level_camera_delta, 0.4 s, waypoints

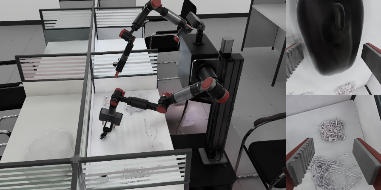R -184 1029 1764, -40 91 5, 16 1 99, 46. L -226 1247 1472, -20 90 38, -95 -27 14, 70. Camera 1275, 0 56 83, 100 0 0

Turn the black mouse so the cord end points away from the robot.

R500500500500500500501 L500500500500500500449
